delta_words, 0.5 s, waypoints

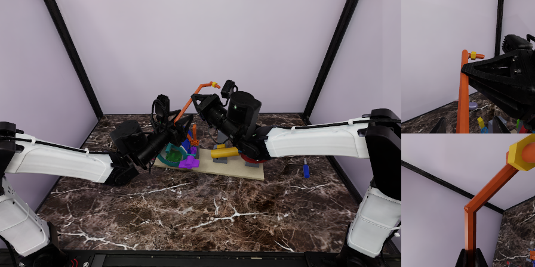R -22 310 537, -62 -11 78, 28 89 35, 9. L -58 348 499, 62 -18 77, 78 -2 -63, 48. Camera 634, -1 65 76, 100 2 0

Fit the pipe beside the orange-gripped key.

R right 0 tipaway 0 close 9 L left 1 up 14 away 7 tipaway 1 tipright 1 open 1
